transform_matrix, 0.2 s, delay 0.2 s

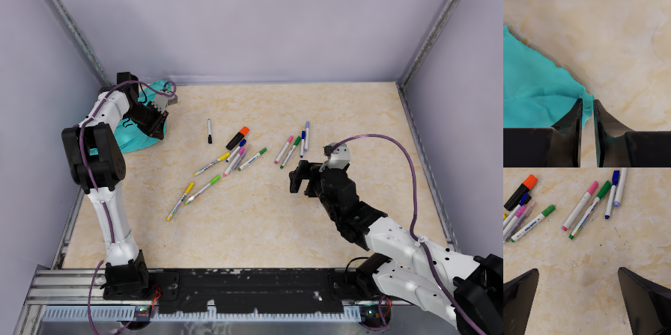R 283 -155 116, 90 22 -38, 12 -95 -28, 87. L 492 324 31, 28 -35 -89, -71 -70 5, 10. Camera -109 -21 856, 49 3 -87, 0 -100 -3
right matrix: 0.425 0.119 0.897 0.283 -0.209 -0.952 0.225 -0.155 0.881 -0.283 -0.379 0.116; gripper: 0.087
left matrix: 0.643 -0.714 0.276 0.492 -0.624 -0.698 -0.352 0.324 0.444 0.054 -0.894 0.031; gripper: 0.010

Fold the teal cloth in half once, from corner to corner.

right matrix: 0.425 0.119 0.898 0.283 -0.209 -0.952 0.225 -0.155 0.881 -0.283 -0.379 0.116
left matrix: 0.623 -0.716 0.314 0.503 -0.628 -0.698 -0.344 0.325 0.466 0.017 -0.885 0.037; gripper: 0.000
